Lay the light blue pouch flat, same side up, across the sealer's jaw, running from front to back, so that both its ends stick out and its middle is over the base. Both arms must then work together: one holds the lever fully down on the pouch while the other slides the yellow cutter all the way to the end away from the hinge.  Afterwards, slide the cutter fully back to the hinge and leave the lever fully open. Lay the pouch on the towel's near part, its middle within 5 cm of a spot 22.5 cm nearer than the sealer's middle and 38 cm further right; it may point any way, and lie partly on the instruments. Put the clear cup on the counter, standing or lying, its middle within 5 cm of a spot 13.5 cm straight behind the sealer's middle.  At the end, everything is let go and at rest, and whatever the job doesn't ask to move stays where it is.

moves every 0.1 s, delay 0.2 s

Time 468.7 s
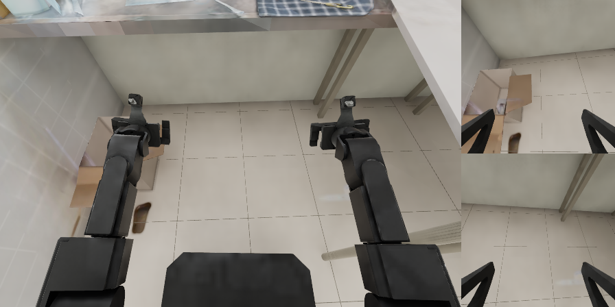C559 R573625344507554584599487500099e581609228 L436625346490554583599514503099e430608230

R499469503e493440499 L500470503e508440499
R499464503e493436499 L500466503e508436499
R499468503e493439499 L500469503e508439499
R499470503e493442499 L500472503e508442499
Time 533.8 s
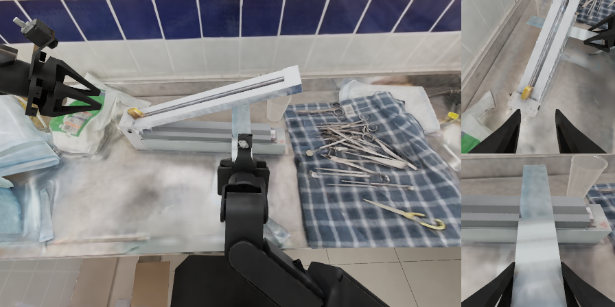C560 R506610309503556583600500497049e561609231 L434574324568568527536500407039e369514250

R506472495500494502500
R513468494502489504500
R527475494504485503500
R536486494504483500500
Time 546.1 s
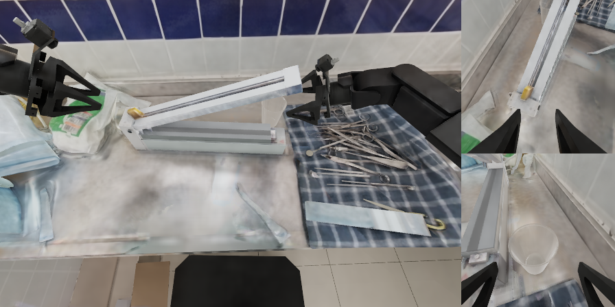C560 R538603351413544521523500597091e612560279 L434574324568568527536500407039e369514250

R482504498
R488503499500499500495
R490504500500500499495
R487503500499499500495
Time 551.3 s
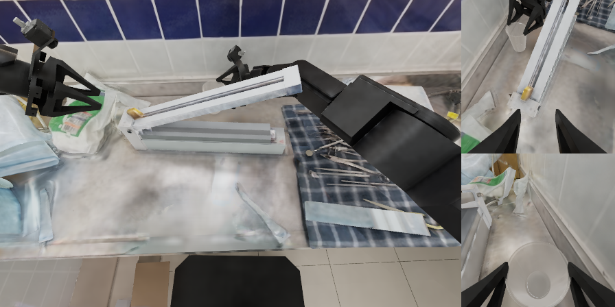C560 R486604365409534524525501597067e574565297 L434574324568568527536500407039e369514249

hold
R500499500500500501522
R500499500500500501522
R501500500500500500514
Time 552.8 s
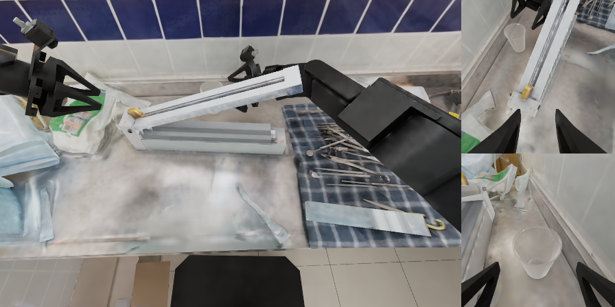C560 R496603363409535524525500597087e582565295 L434574324568568527536500407039e369514250

R513495494
R519497495
R520499497
R515498497
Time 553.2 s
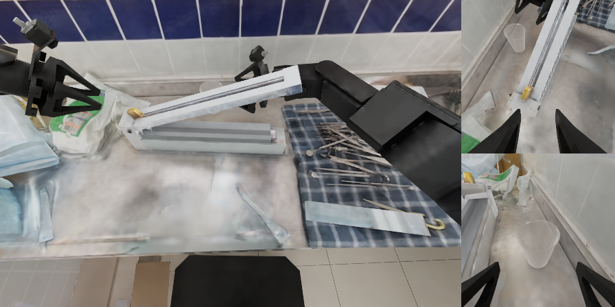C560 R500602361409535523524499597087e587565292 L434574324568568527536500407039e369514249

R511496497
R511497496
R514498497
R515499497
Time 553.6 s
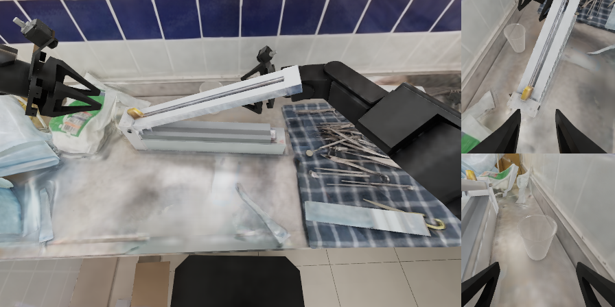C560 R504602360409535523525499597087e590565291 L434574324568568527536500407039e369514249

R511498498
R507498498
R504498498
R504498498
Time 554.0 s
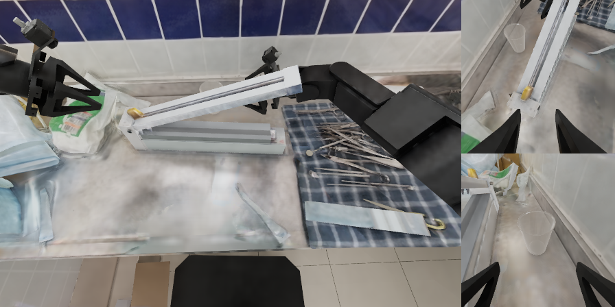C560 R507602360409535524525499597087e592565290 L434574324568568527536500407039e369514249

R504498498
R504498498
R505500499
R504500500
hold
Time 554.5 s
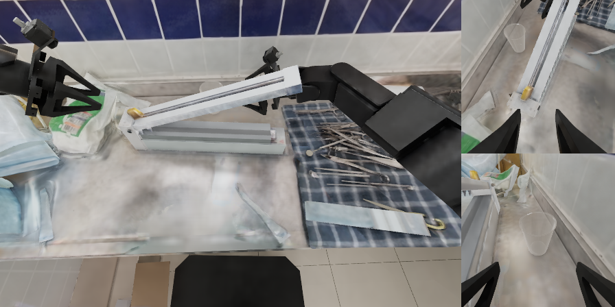C560 R507602359409534524525500597087e593566289 L434574324568568527536500407039e369514249

hold
hold
hold
hold
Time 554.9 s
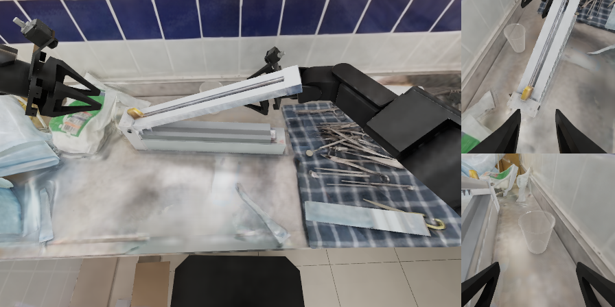C560 R508602359409534524526500597087e593566289 L434574324568568527536500407039e369514249

hold
hold
hold
hold
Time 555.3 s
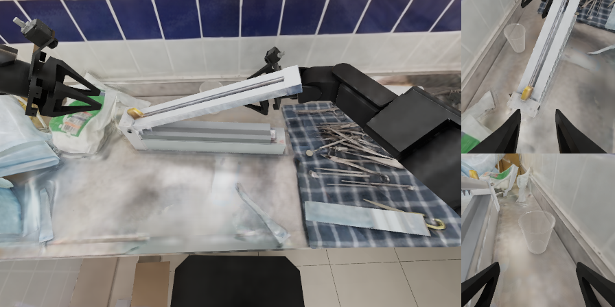C560 R508602359409534524526500597087e593566289 L434574324568568527536500407039e369514249

hold
hold
hold
hold
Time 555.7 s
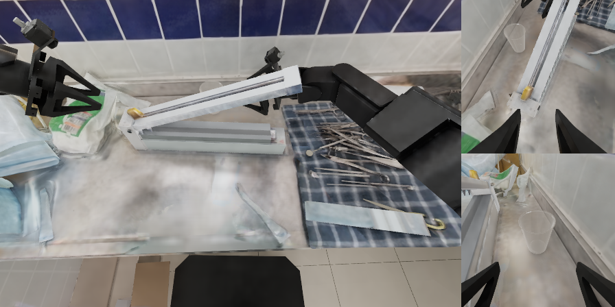C560 R508602359409534524526500597087e593566289 L434574324568568527536500407039e369514249

done
